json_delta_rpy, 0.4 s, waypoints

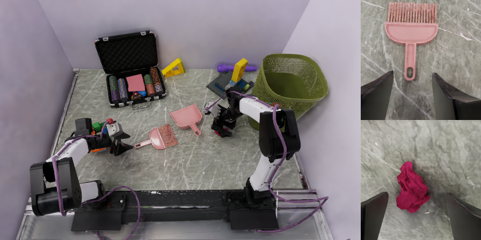R 331 -228 35, 12 33 -94, 95 -30 1, 79. L 235 202 93, 34 -88 -34, -93 -37 2, 52. Camera -180 9 947, 52 -3 -85, -2 -100 3

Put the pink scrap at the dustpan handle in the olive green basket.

{"right": {"position": {"x": -1.9, "y": -6.1, "z": -25.3}, "rotation": {"roll": -0.8, "pitch": 0.9, "yaw": -0.1}}, "left": {"position": {"x": 0.1, "y": -0.1, "z": 0.2}, "rotation": {"roll": 0.0, "pitch": -0.1, "yaw": -0.1}, "grip": 0.60}}
